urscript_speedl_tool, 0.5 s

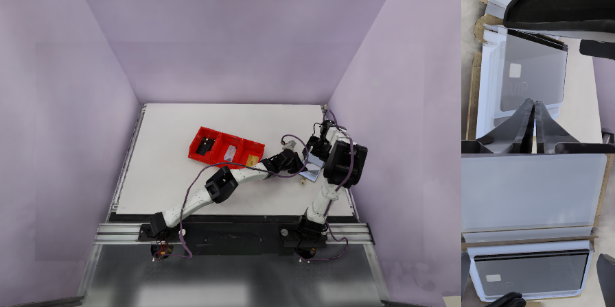R 434 933 516, 15 98 9, 83 -8 -56, 88. L 380 940 478, 85 39 35, 48 -85 -23, 0. Camera 969, 0 86 52, 100 0 0

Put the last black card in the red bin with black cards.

speedl(in_tool([0.000, -0.001, 0.008, 0.00, 0.00, 0.00]), a=5) # right
rq_move(0) # right
speedl(in_tool([-0.001, 0.000, -0.001, 0.00, 0.00, 0.00]), a=5) # left
rq_move(255) # left
